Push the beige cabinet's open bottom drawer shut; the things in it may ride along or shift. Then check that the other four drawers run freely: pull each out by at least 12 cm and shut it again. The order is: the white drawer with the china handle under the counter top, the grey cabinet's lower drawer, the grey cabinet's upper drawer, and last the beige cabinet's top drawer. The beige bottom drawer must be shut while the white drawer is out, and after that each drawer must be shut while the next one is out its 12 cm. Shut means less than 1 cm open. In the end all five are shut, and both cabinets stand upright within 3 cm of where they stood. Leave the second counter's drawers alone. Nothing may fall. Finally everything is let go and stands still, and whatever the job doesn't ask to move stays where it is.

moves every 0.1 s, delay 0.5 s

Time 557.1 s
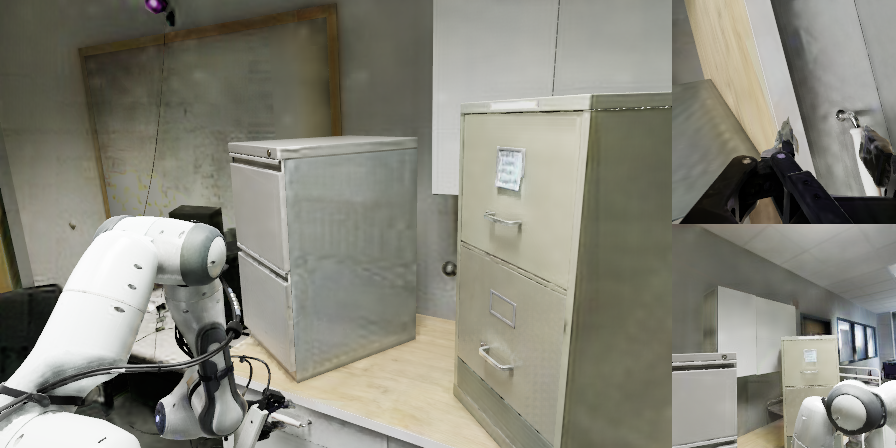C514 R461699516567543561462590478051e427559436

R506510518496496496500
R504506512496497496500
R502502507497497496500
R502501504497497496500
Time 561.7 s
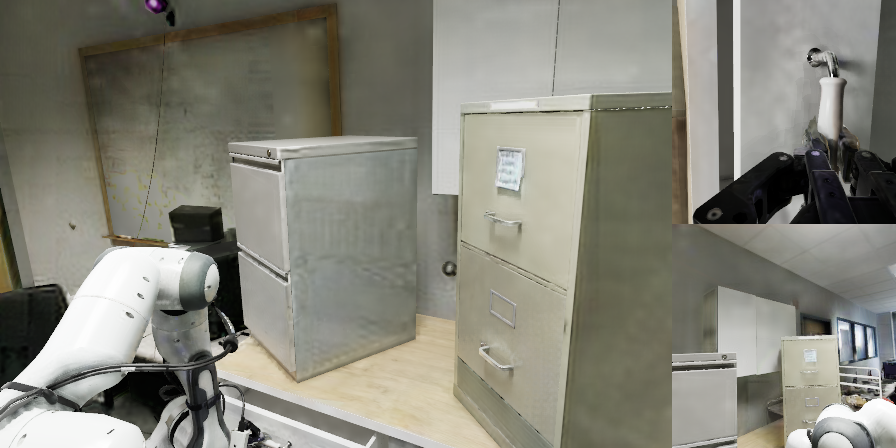C514 R447714510562541568479591465012e419570443

R491496481
R491496481
R492496482
R494496486
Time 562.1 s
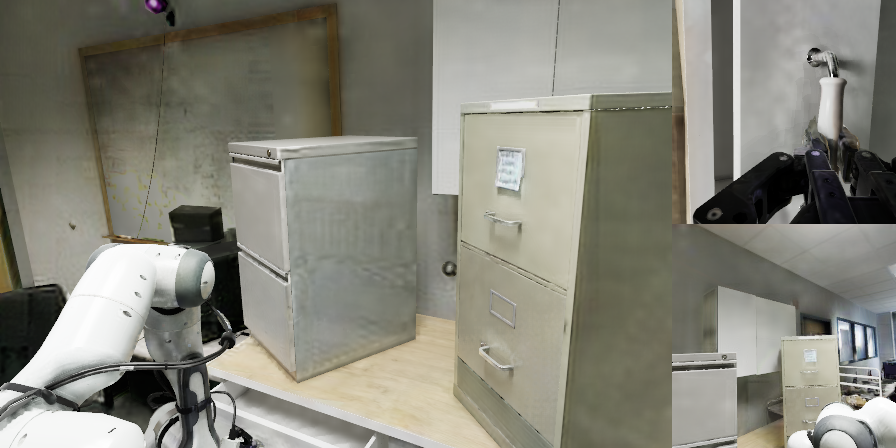C514 R444714506561541567479591464012e418569443

R496496489
R498496493
R500496496
R501496499
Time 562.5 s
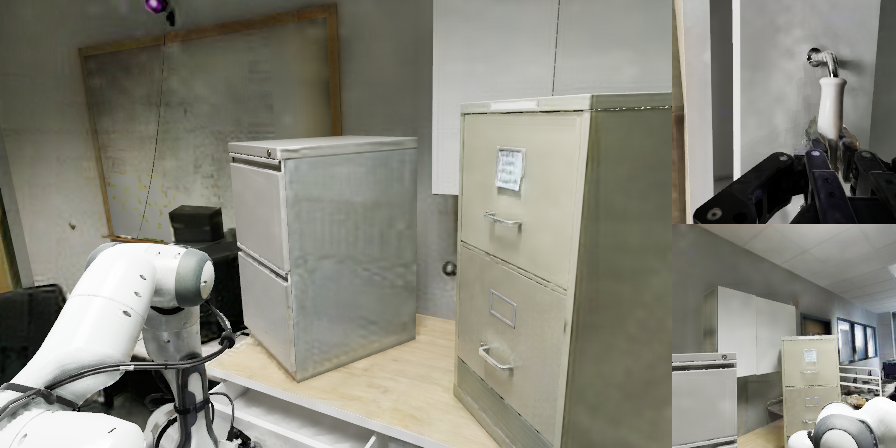C514 R443714503561541568478591464012e418568443

R503496501
R503496502
R503496503
R503496503
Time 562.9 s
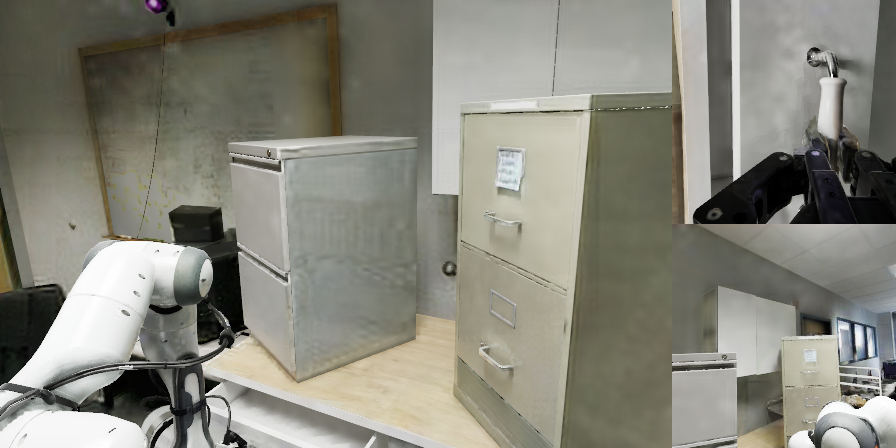C514 R441714501560542568478590463012e417568443

R505496506
R507496509
R514496522
R521496534
R531496551
R540496568
R547496580
R551496587502499498490
R548496580503498497490
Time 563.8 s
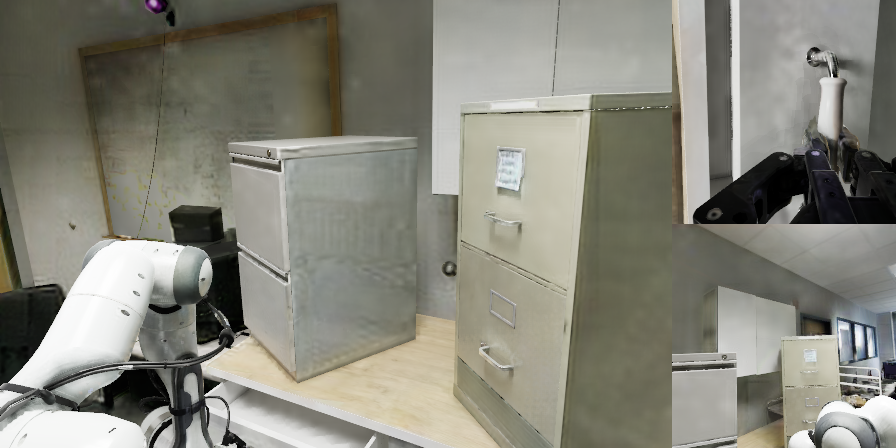C514 R441714500560543568478590463012e418567442

R543496572503498497490
R536496559503498497490
R530496550503498497490
R526496542503498497490
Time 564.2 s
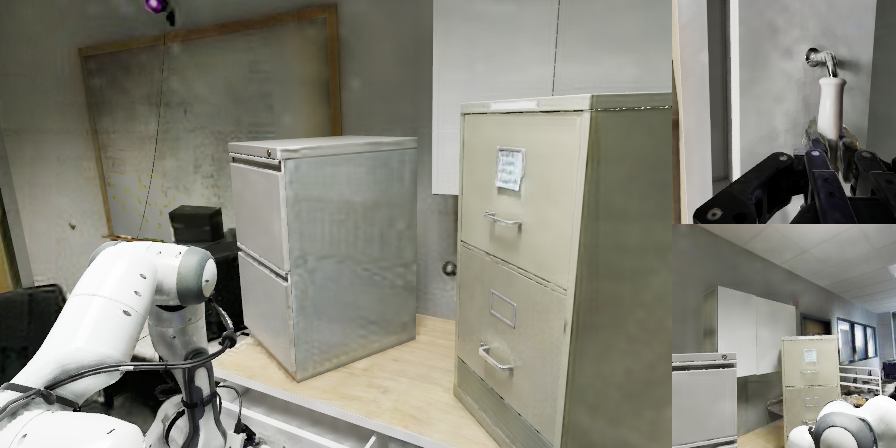C514 R447714510560545566476589461012e420568442

R524496538503498497490
R522496535503498497490
R521496534502498497490
R521496533502498497490
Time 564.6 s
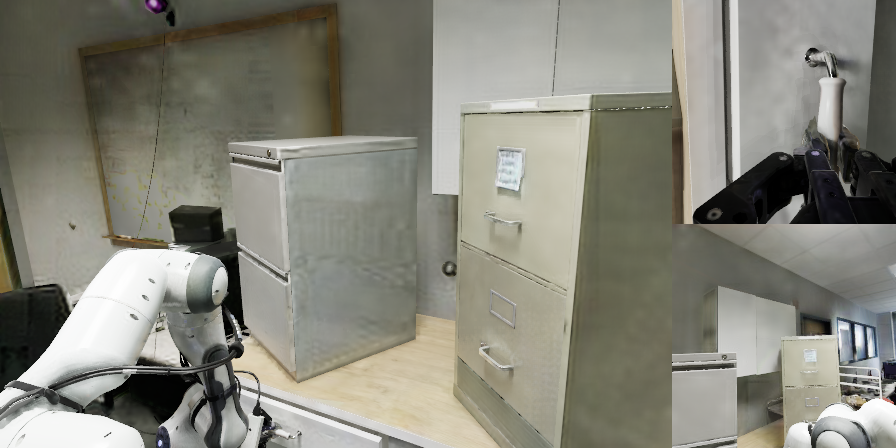C514 R455714523560545566476589461012e424572443

R521497532502498497490
R520497532502498497490
R520497531502498498490
R520497531502498498490
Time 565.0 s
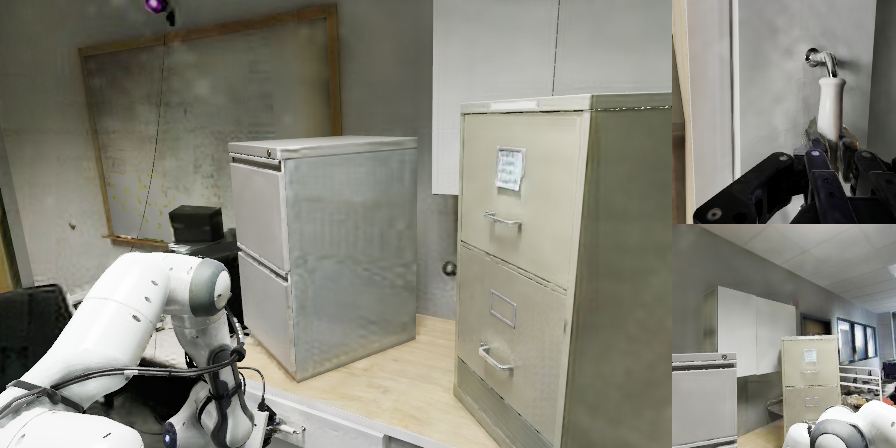C514 R457714528561544566476589462012e425574444

R520497531502498498490
R520497530502498498490
R519497530502498498490
R518497528502498498490
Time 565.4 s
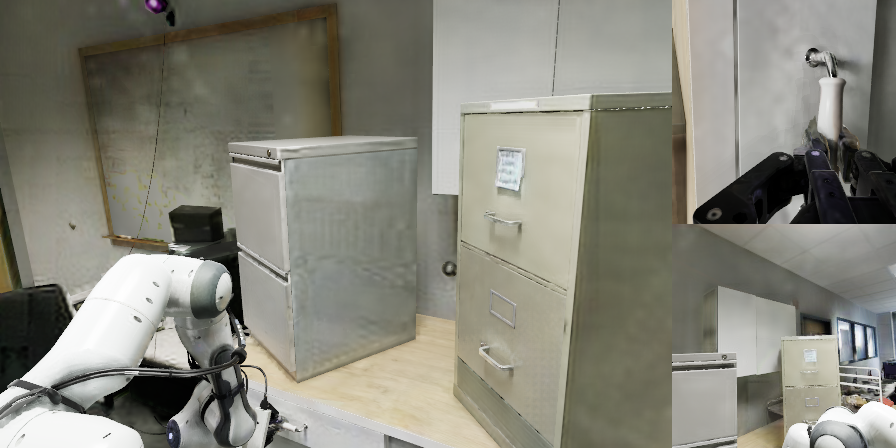C514 R458714529561544566476590462012e426575444

R517497526502498498490
R517497525502498498490
R516497524502498498490
R515497523502498498490
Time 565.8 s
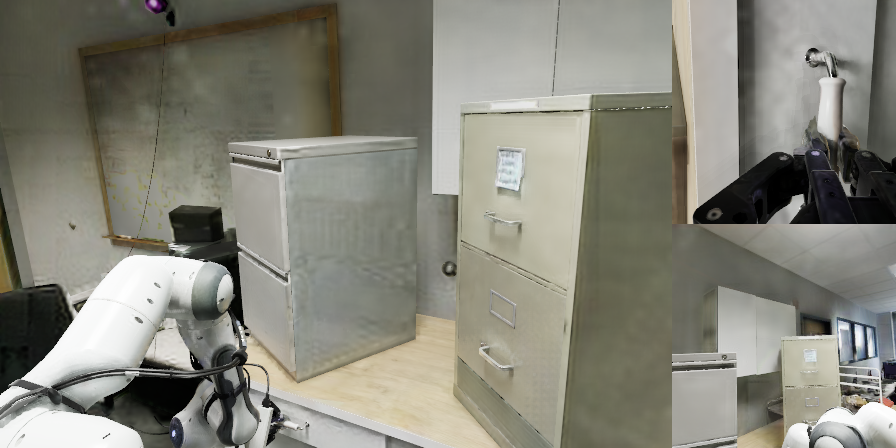C514 R459714531561544566476590462012e426576444

R514497521502498498490
R514497520502498498490
R512497518502498498490
R512497517
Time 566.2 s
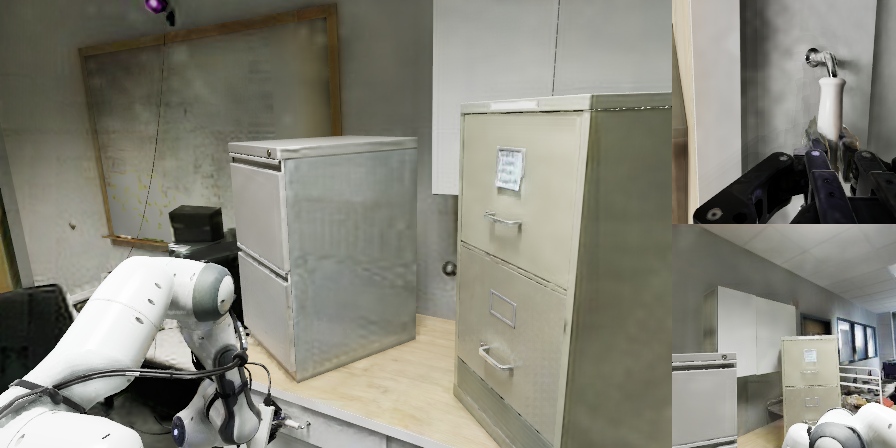C514 R460714533561544566476590462012e427576444

R512497517
R506497508502499498538
R500498498502499498538
R496494492502499498537
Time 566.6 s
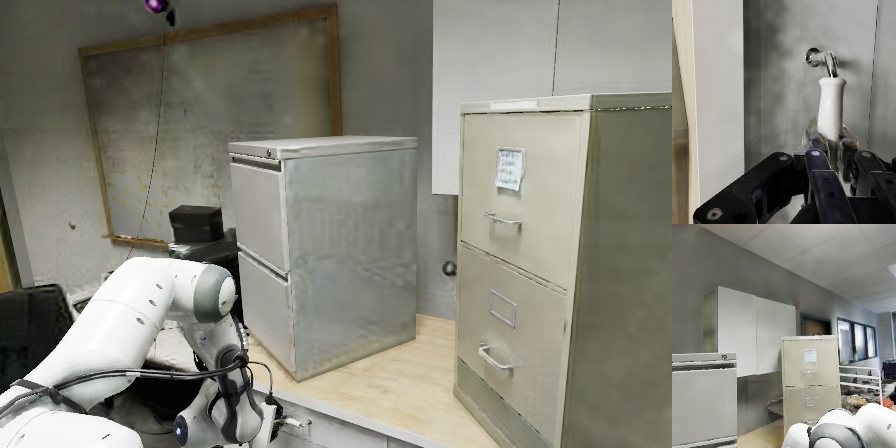C514 R461714534560544567477590462012e427577444

R489493485501499499528
R479482477502499499537
R472469472503499498529
R466448472507501495537
R465432474510502493529
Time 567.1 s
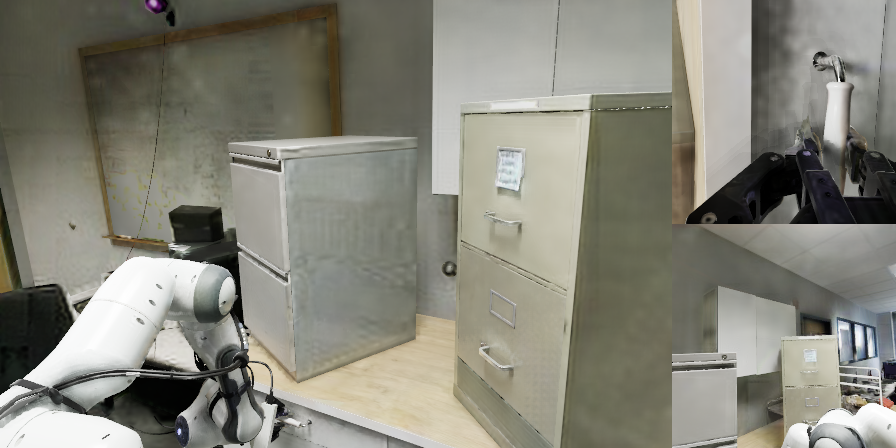C514 R462712534562541567479591464030e427576444

R468421480512504491521
R471416485514504490512
R476415491514505489500
R480416495514505489500
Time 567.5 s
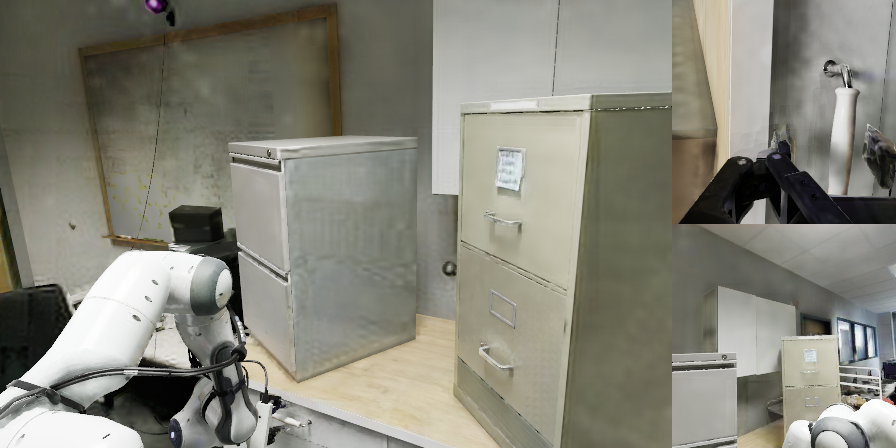C514 R459705529563536568483593466064e424569442

R484418501514505488500
R486420505514505487500
R487422509514505487500
R487424512514506487500
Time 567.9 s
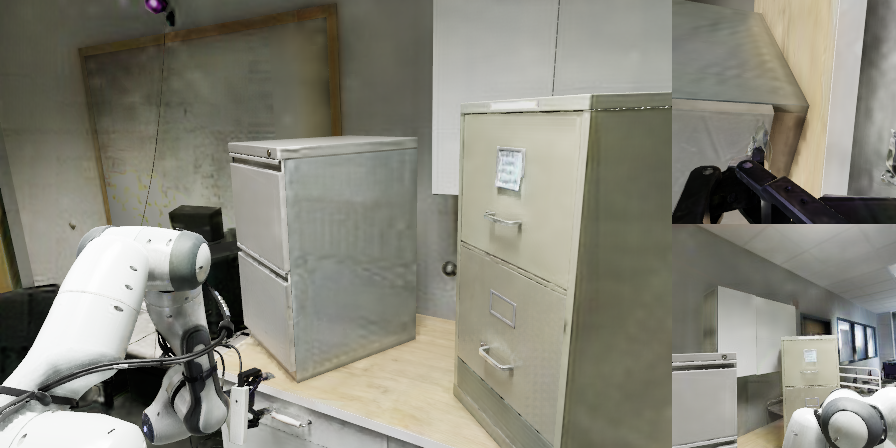C514 R452680528570518570494598481084e417557437

R489426515513506487500
R490427520513506487500
R493428525514506487500
R495429528514506488500
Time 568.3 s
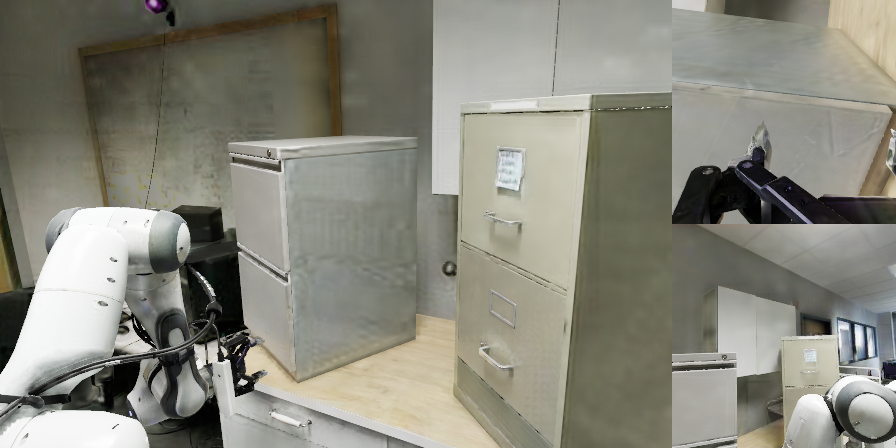C514 R450656530574498567507600495084e412549432

R497437529513505489500
R498444530512504489500
R499457529509503491500
R499467529507502492500
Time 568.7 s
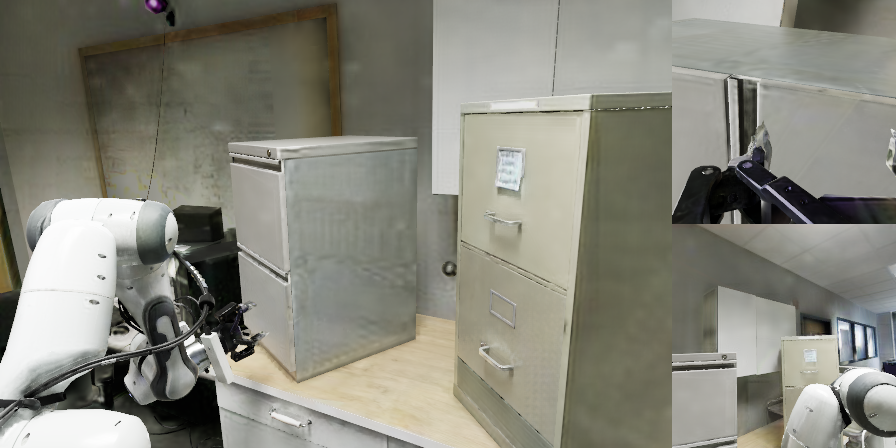C514 R449626535575473560525596512084e408545428

R499482526505501494500
R498492523504500495500
R496502520502499497500
R494508518
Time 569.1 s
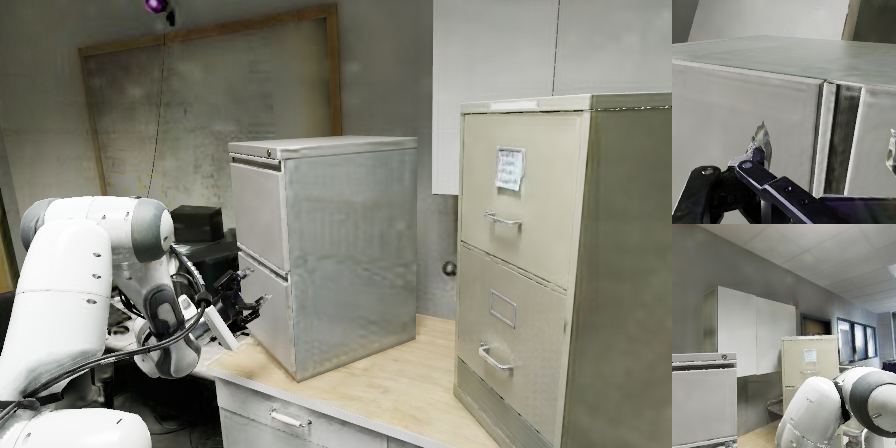C514 R451605541575457550537590523084e407544428

R492511515
R491512513
R491512513
R491512512
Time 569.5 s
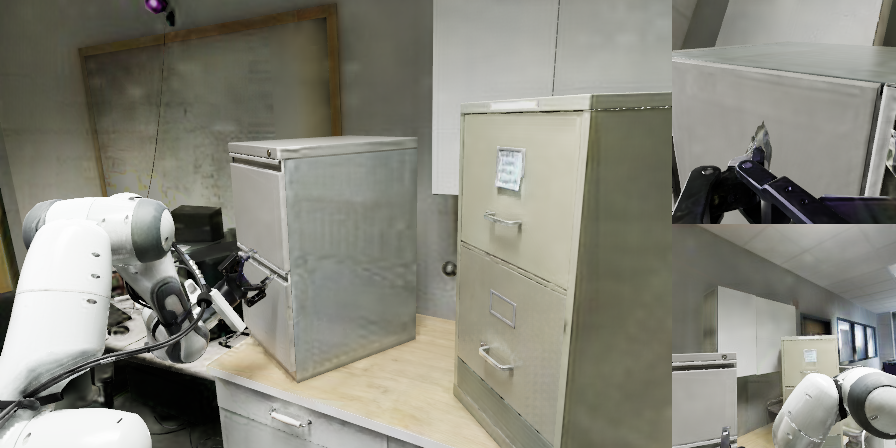C514 R453597545574451547541587526084e407544428

R491511512
R492510511
R494507508
R497504504
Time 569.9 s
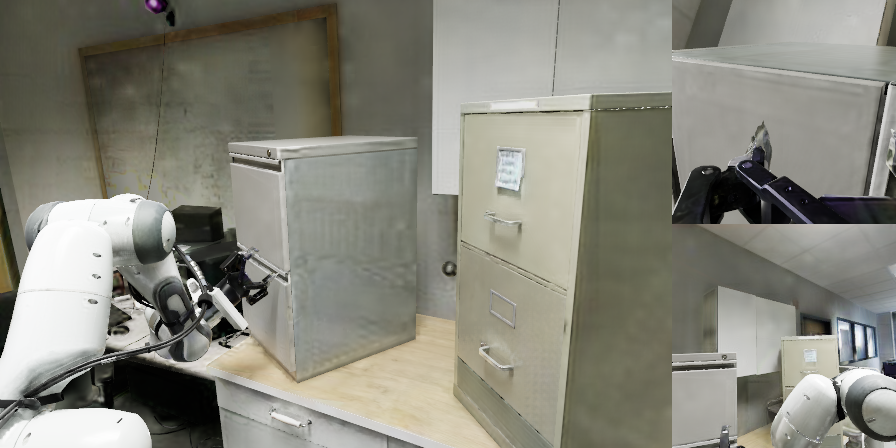C514 R454596546574451546542587527084e408546429

hold
R501498499
R501497498
R500498498
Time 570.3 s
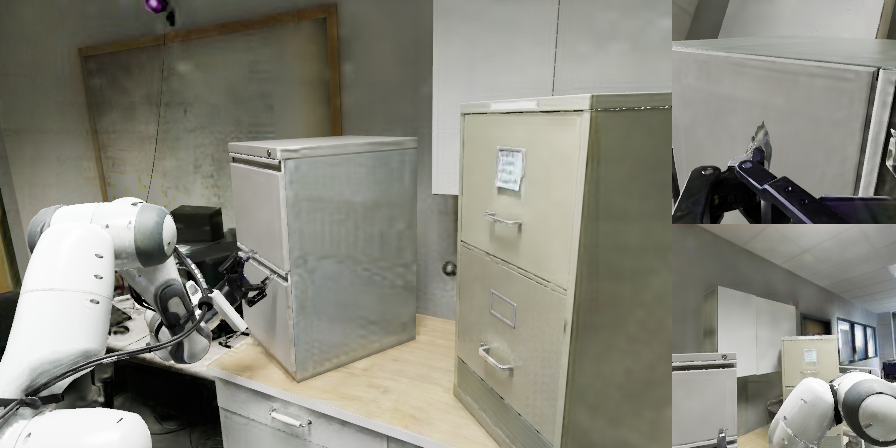C514 R452599548573450548542587527084e407547430

R500498498
R500499498
R499499504
R499500509500501500500
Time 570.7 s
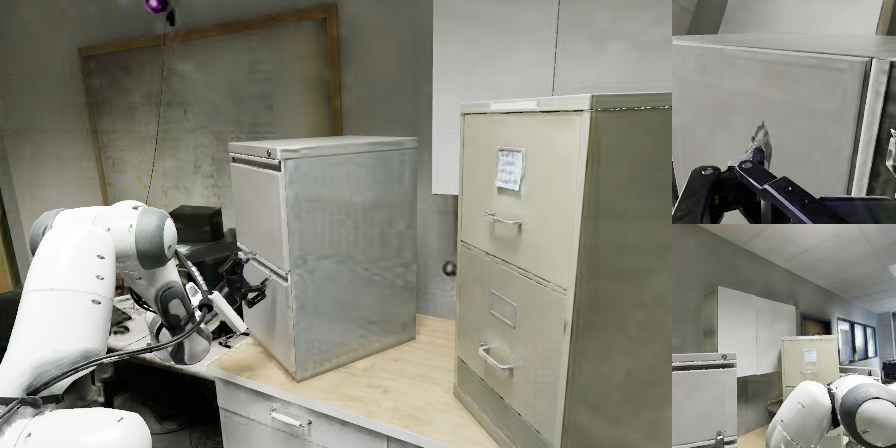C514 R452600549572450548542587527084e407549432

R504500512
R509502514
R512505514
R514506513
R513507513
R511507512
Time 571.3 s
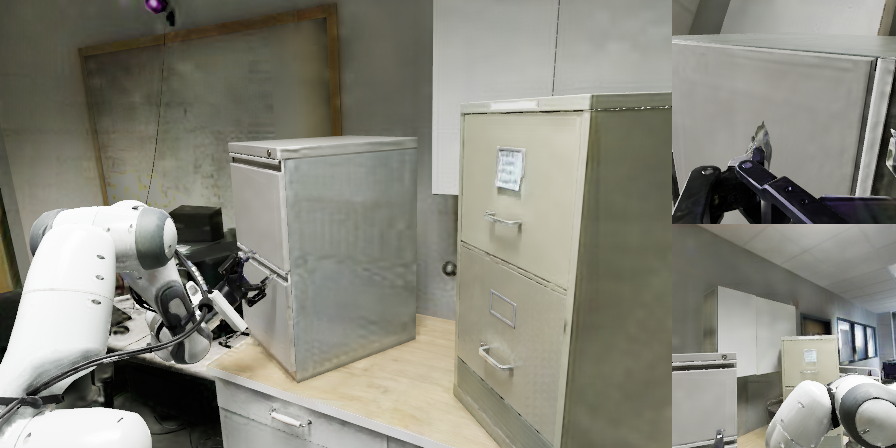C514 R452598550572449547543586527084e407549432

R510506511
R510506511
R509506510498499502495
R509507510498499502495
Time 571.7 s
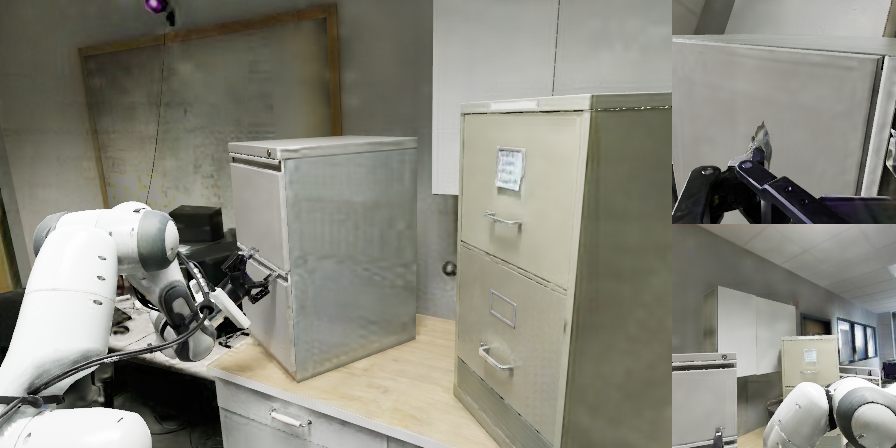C514 R454597552572448546544585528084e407551433

R508507509498499502488
R507506508498500502492
R506504507498500502482
R506498506499500502488
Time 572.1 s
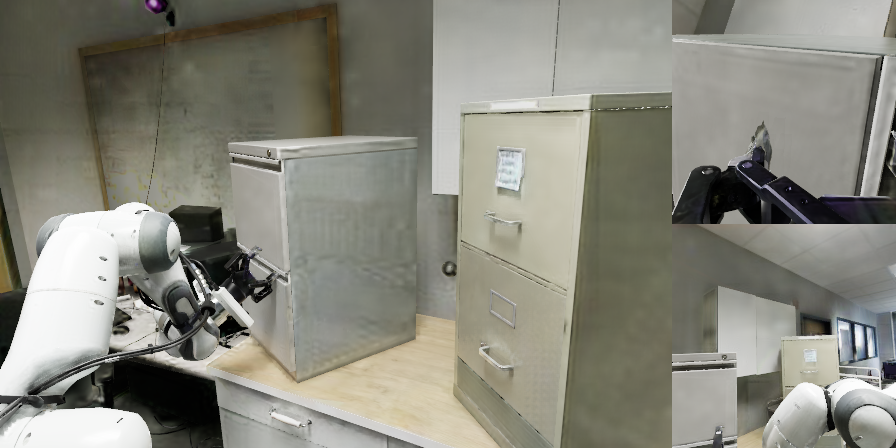C514 R456597553572448546544585528083e408551434

R503493504500500502482
R501484502501500502491
R496481499501500502492
R490474495
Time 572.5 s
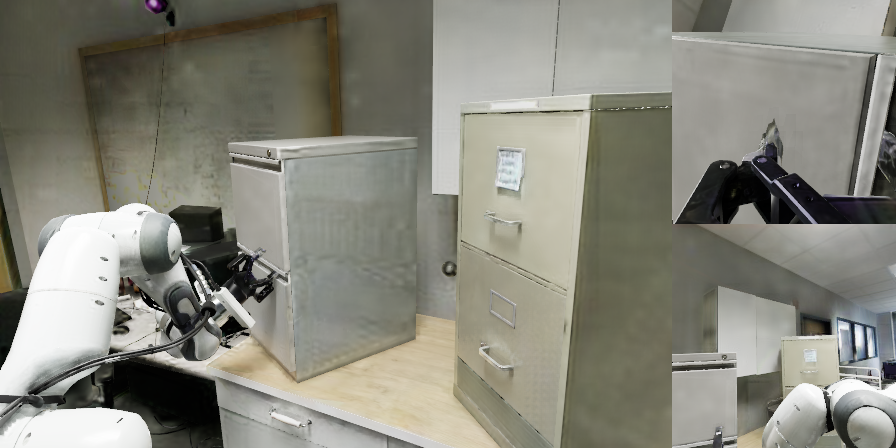C514 R456598554572448546544585527069e408552434

R483474490
R475474485
R464474478
R453474471
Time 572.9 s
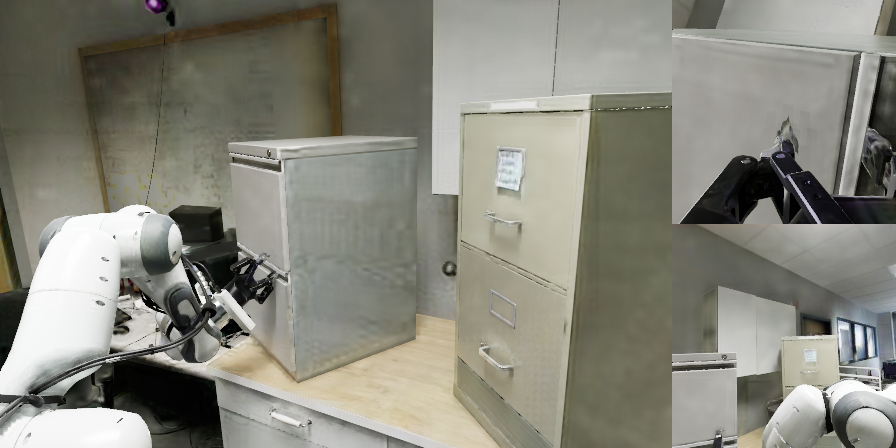C514 R456601554572450547544586525051e408552434

R443474464
R436474459
R433474457
R433474456
R440474461
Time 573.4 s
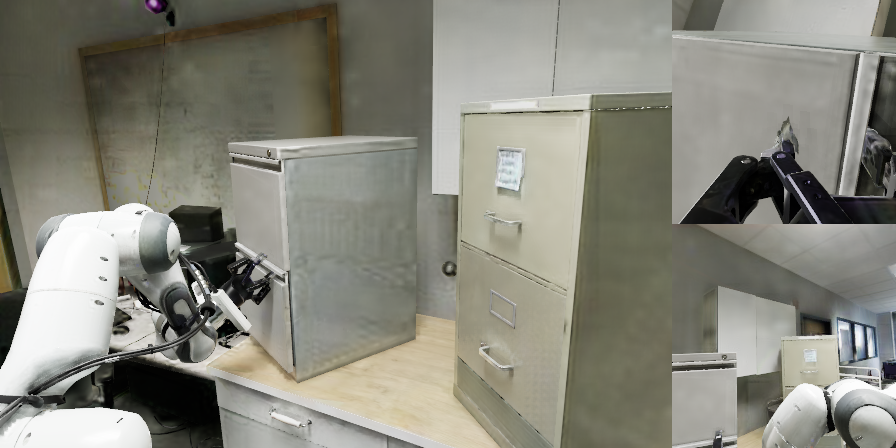C514 R452601552574451547542587525051e406551433

R448474465
R459474472
R468475478
R478475484
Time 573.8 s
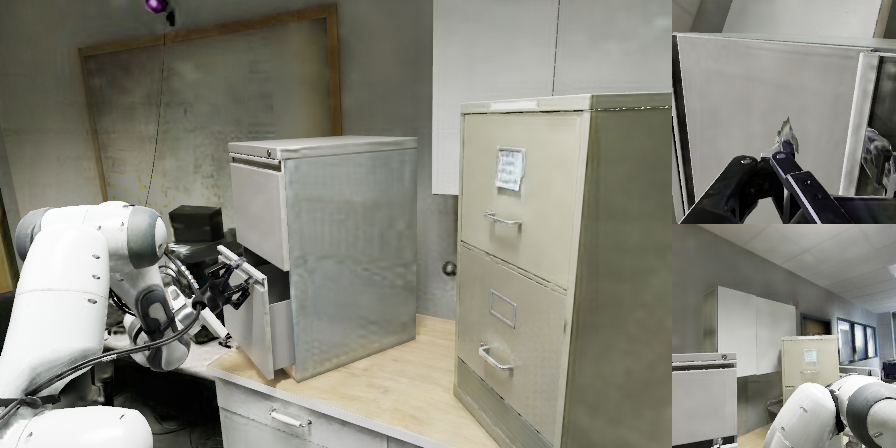C514 R440601544574451546542587525051e402548430

R485475488
R488475490
R489475491
R490475491
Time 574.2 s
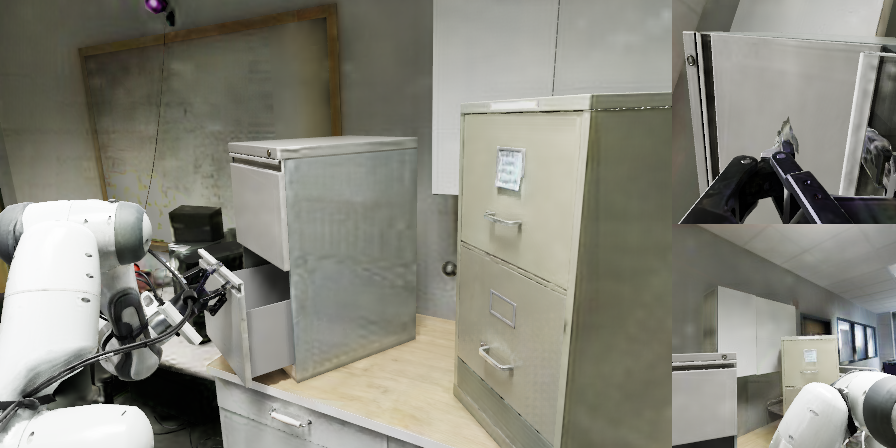C514 R426601536574451547542587525051e397545427

R491475492
R491475492
R492475492
R492475493
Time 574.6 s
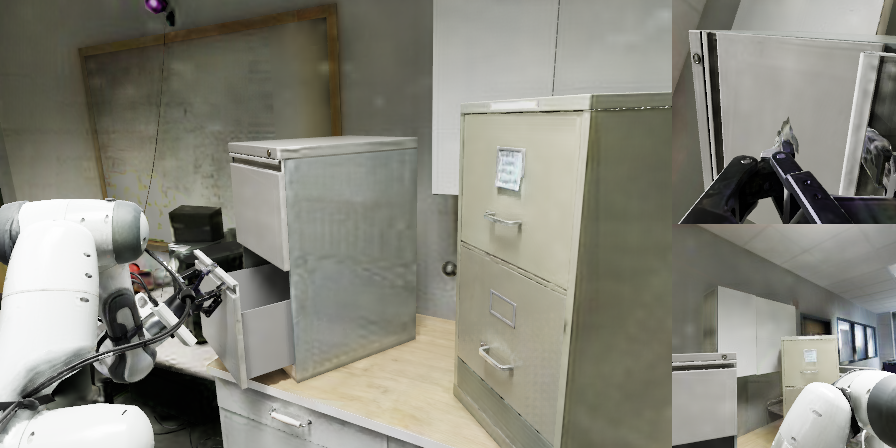C514 R425601535573452548542587525051e397544426

R498480497
R505486501
R510490504
R515495508
R525497514
R535499521
R548499530
R560499537
R568499543502500502500
R571499545502500502500
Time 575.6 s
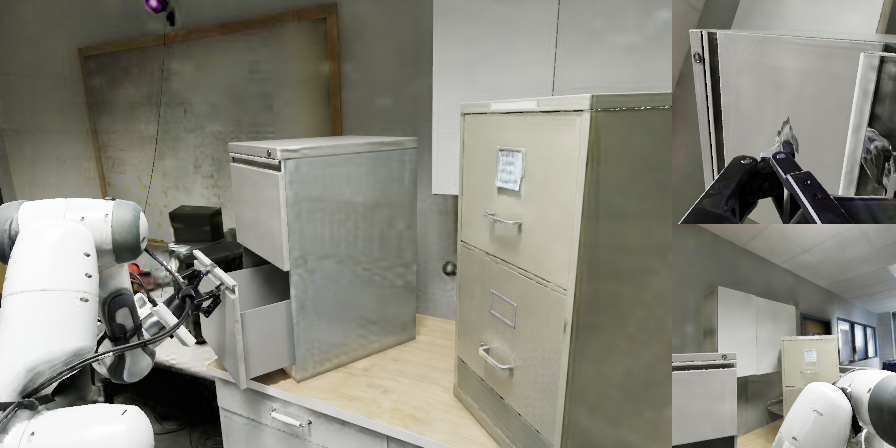C514 R425601535573451548542587525051e397545427

R565499541503500502500
R557499537503501502500
R546499530503501502500
R537499525503500502500
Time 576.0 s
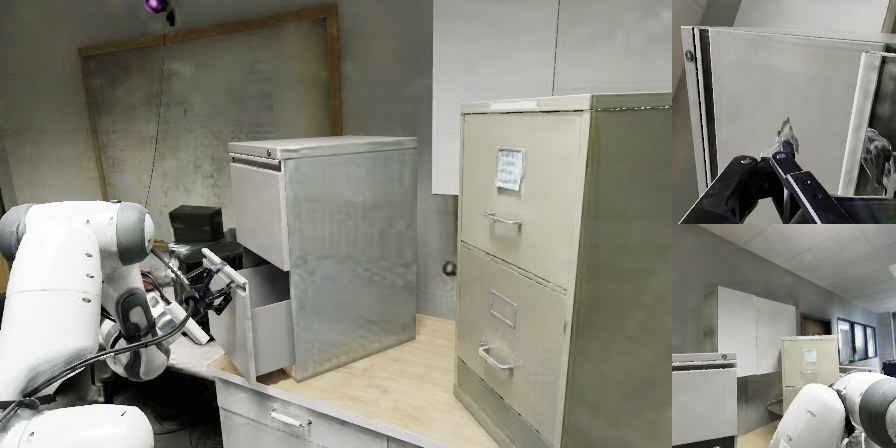C514 R432601539572449548544586525051e399546428

R530499520503500502500
R526499518502500502500
R524499517502499502500
R523499516
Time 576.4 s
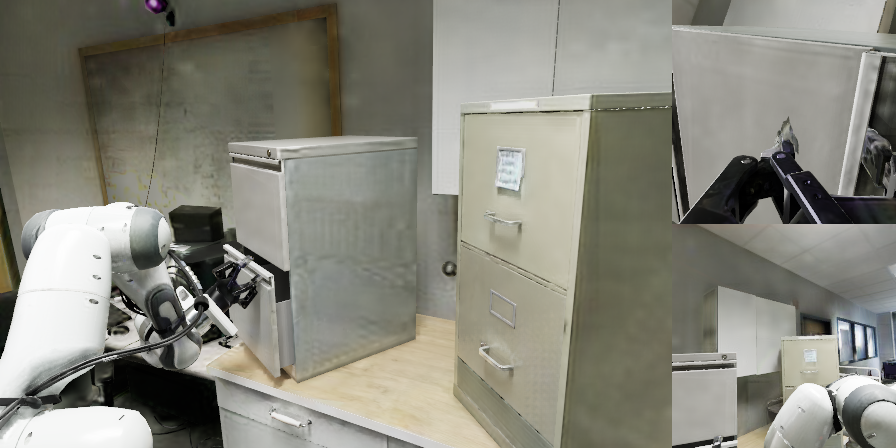C514 R447601548572450548544586525051e404549432

R523499516
R523499516
R522499516
R522499515
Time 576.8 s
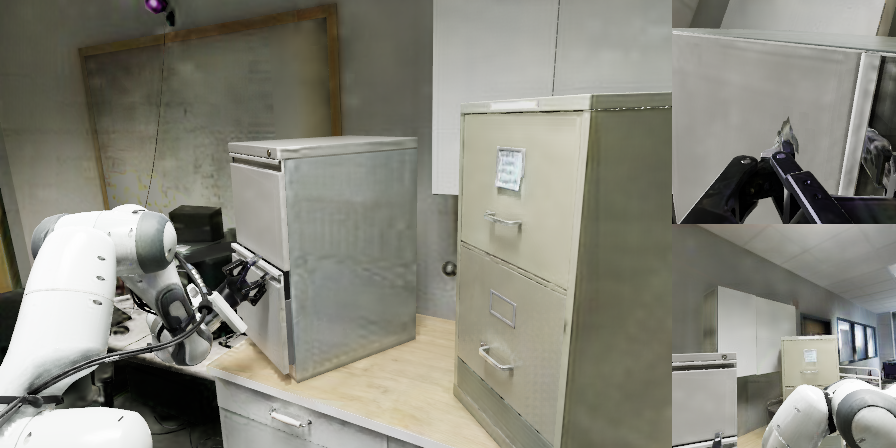C514 R452601552572449547544586525051e406551433

R521499515
R521499515
R519499514
R518499513
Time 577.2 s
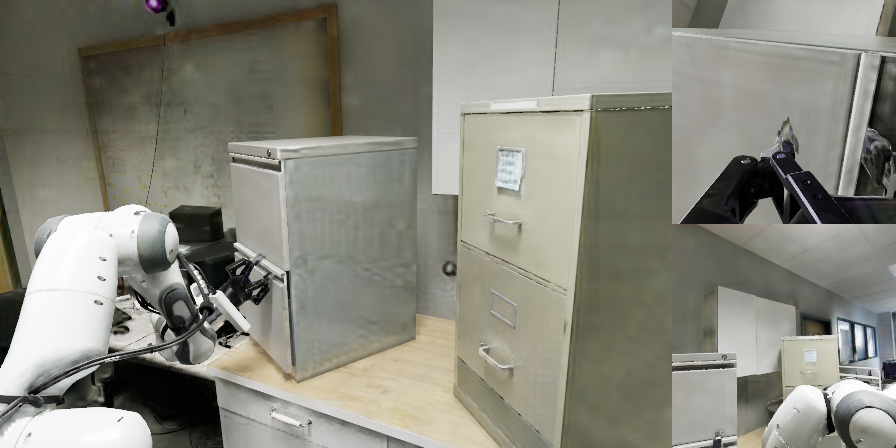C514 R454601553572449547544586525051e407552434

R517499512
R516499512
R514499511
R514499510
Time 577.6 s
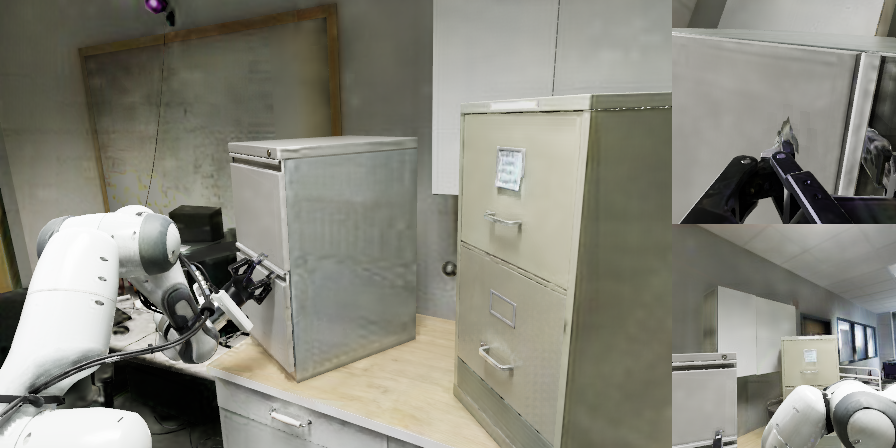C514 R455601553572449547544586525051e407552434

R514499510
R514499510
R506501505
R498503500
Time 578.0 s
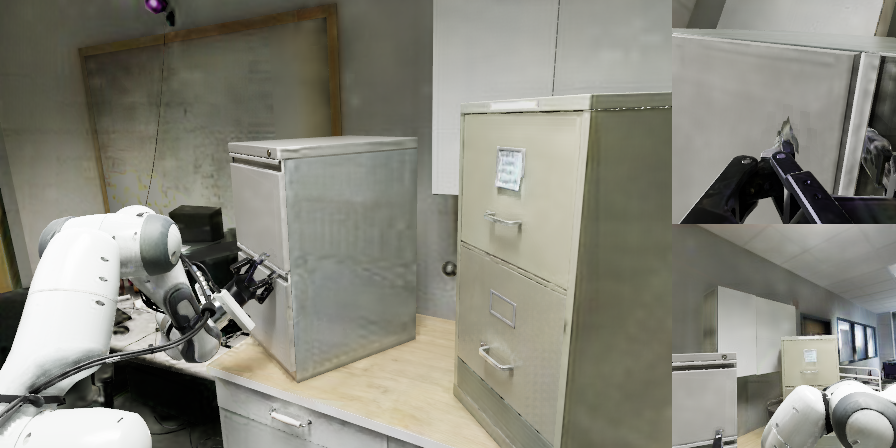C514 R456601554572450547544586525051e407553434

R494506497
R490508494
R484510491
R479513487
R473504483
R470495480
R470474479501500501517
R470454478501500501517
R472431479501500501531
R474411480501499500522
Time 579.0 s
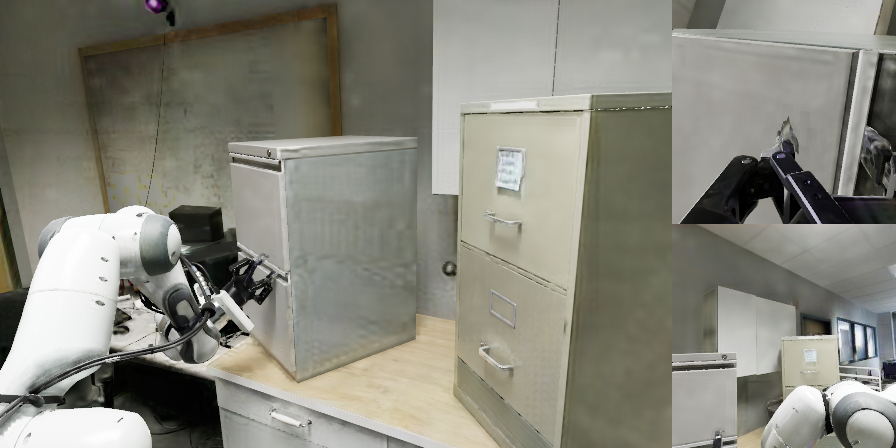C514 R455601554572450547543586526051e407552434

R477391482501499498514
R478371483503499496505
R479350483506500493500
R500500500500500500500
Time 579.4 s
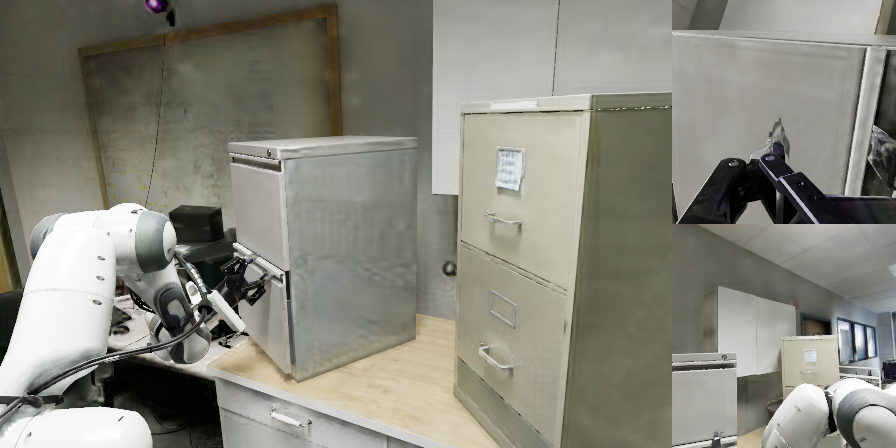C514 R450600551573451547542587526066e406550432

R500500500
R500500500
hold
R500504500
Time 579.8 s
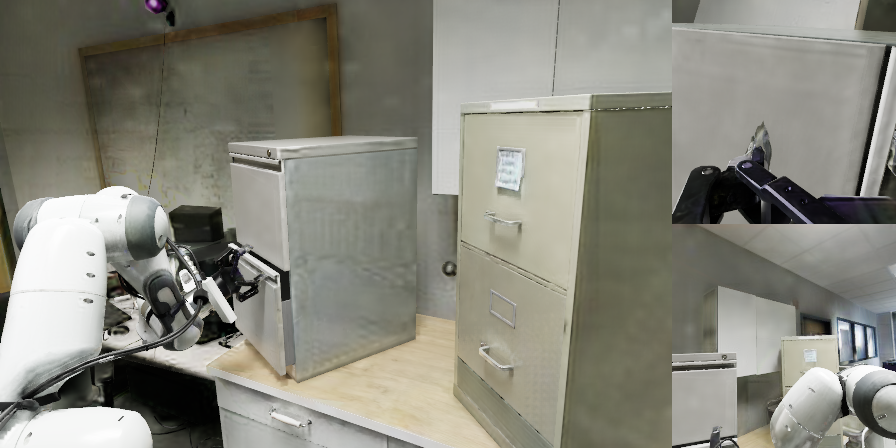C514 R449597551576461551534592519084e405543426

R501507500
R499509499
R497511498
R494513495
R490514493
R485517490
R482519488
R483522487
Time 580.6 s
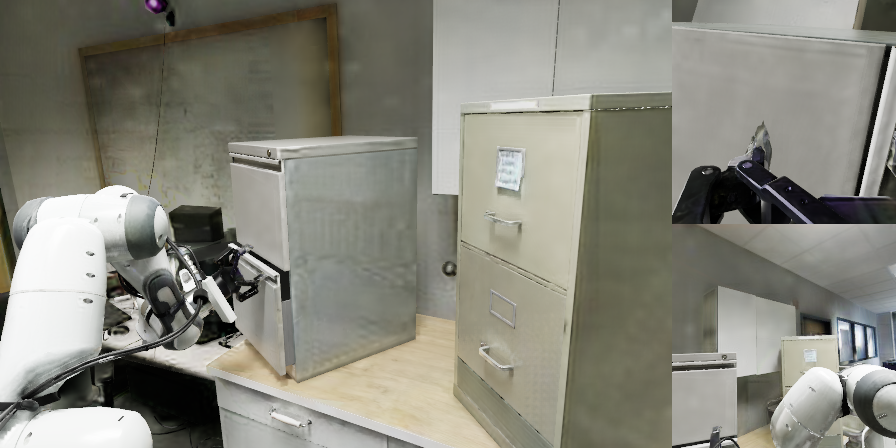C514 R449597551576461552534592519084e405543426

R487526486
R496530488
R502531490500501503500
R508528493500502503500
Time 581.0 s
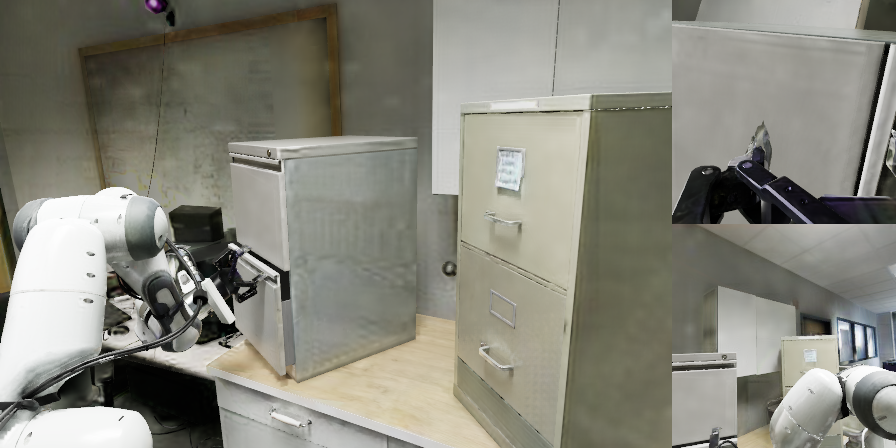C514 R446597550576460551536591519084e405544427

R511524496500502503500
R513520498500502503500
R515517500500502503500
R515516503500501503500
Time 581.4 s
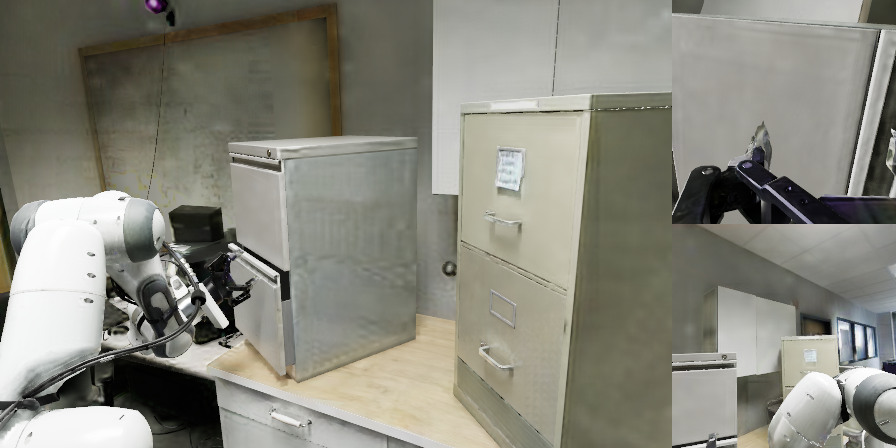C514 R443600550575459553536591520084e404545428

R516516505500501503500
R515517507500500503500
R515518509499500503500
R516519510499499503500
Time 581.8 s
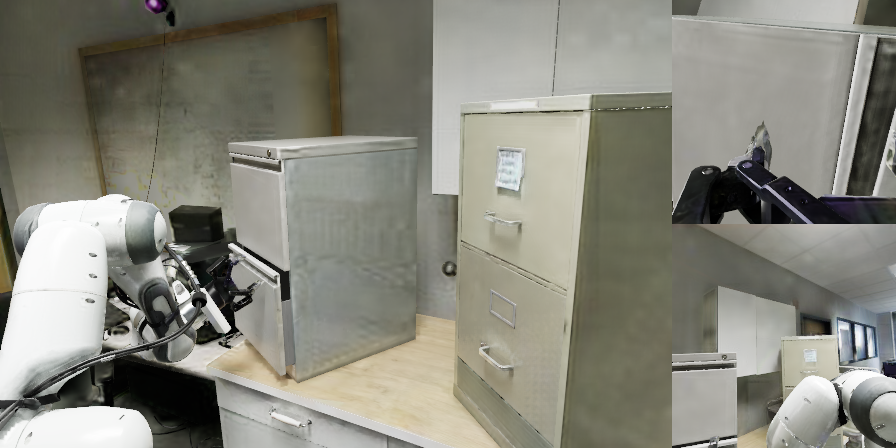C514 R444602549575459552536591519084e404546429

R518520511499499503500
R520521511498500503500
R521521511498500504500
R521521511498500504500
